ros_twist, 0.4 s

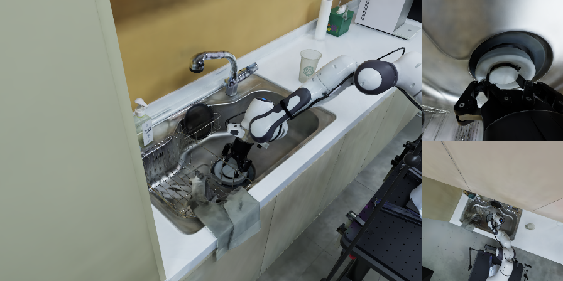R 668 310 90, 5 46 -89, -99 11 0, 75. Camera 46 1047 1169, 52 -52 -68, -71 -71 0

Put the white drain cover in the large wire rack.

twist: {linear: {x: 0.016, y: 0.002, z: 0.318}, angular: {x: -0.01, y: 0.00, z: -0.34}}
gripper: {position: 0.035}
